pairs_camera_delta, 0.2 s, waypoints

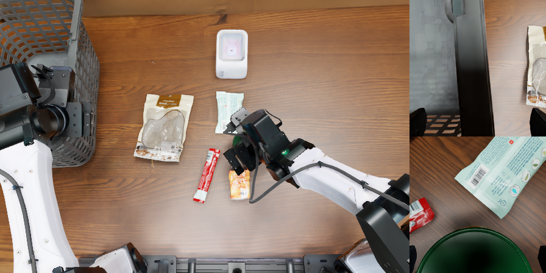R 102 17 892, -27 -12 96, 79 -59 15, 101. L -288 -46 736, -6 -17 98, 100 4 7, 79. Camera 915, -5 -33 -94

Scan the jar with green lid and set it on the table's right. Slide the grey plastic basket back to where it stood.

R: position x=+4 y=+6 z=+5 rotation rx=-0.7 ry=+0.6 rz=+0.4 | L: position x=+0 y=+0 z=+0 grip=+1
